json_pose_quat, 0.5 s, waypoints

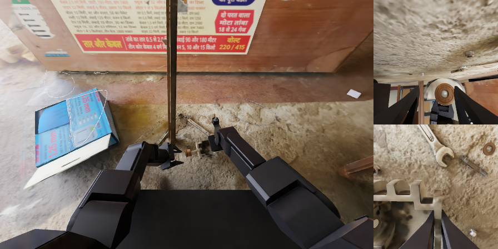R 523 -111 81, 17 4 -98, 22 -97 0, 8. L 468 60 78, 17 -72 -67, 98 17 6, 48. Base. Camera 218 25 802, 50 1 -86, 0 -100 -1
{"right": {"position": [0.523, -0.111, 0.081], "rotation": [0.009, -0.990, -0.113, -0.087], "gripper": 0.008}, "left": {"position": [0.468, 0.060, 0.078], "rotation": [0.328, 0.598, 0.691, -0.239], "gripper": 0.048}, "base": [0.000, 0.000, 0.000]}

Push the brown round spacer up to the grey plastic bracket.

{"right": {"position": [0.524, -0.110, 0.082], "rotation": [0.011, -0.991, -0.107, -0.085], "gripper": 0.000}, "left": {"position": [0.477, 0.063, 0.080], "gripper": 0.047}, "base": [0.000, 0.000, 0.001]}
